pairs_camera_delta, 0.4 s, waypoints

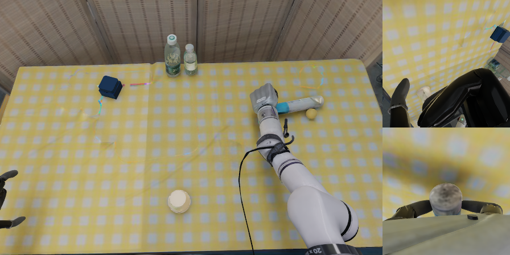R 264 -57 900, 29 44 85, -25 -83 51, 38, tips -14 98 120, -25 129 136, -30 87 92, -42 91 72, -59 88 68. L -438 175 642, 44 -13 89, -10 -99 -10, 104, tips 11 63 140, 21 158 138, 32 81 94, 39 80 74, 53 87 60. Camera 872, -1 -40 -92

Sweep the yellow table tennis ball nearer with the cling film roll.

R: position x=+13 y=+31 z=-15 rotation rx=-4.2 ry=+2.5 rz=+3.7 grip=-38 thumb thumb_x=+0 thumb_y=+0 thumb_z=+0 index index_x=+0 index_y=+0 index_z=+0
